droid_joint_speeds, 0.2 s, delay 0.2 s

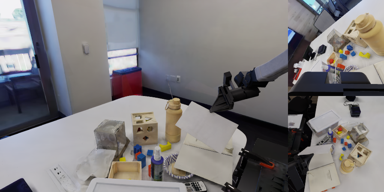R joints -49 116 78 -29 -69 -14, 369 -186 279, 80 51 -33, 13 -67 -73, 0. Camera 174 512 619, 60 -71 -37, -77 -63 -2

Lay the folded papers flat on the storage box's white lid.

[0.62, -0.07, -0.02, -0.06, 0.15, 0.12, 1.00]
